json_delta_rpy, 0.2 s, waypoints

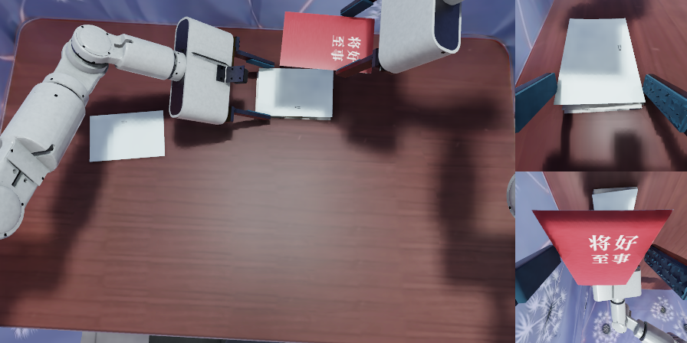R 578 -152 187, 11 47 -88, -99 10 -7, 90. L 564 -25 34, 5 -78 -63, -98 7 -17, 90. Camera 232 -14 785, 23 0 -97, 0 -100 0

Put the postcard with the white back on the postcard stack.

{"right": {"position": {"x": -0.1, "y": 0.2, "z": 0.0}, "rotation": {"roll": 0.0, "pitch": -0.2, "yaw": -0.1}, "grip": 0.90}, "left": {"position": {"x": 1.6, "y": 0.6, "z": -0.4}, "rotation": {"roll": 0.6, "pitch": -0.4, "yaw": -0.9}, "grip": 0.90}}
